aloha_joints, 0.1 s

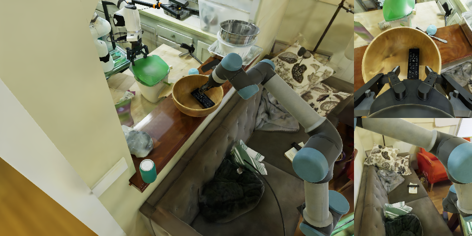R joints -159 -62 43 -97 -96 5, 682 372 917, 45 6 -89, 23 -97 5, 74. Camera -43 844 1726, 58 -24 -78, -38 -92 0
[-2.783, -1.080, 0.743, -1.695, -1.670, 0.093, 0.87]

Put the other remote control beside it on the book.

[-2.775, -1.065, 0.760, -1.708, -1.696, 0.099, 0.87]
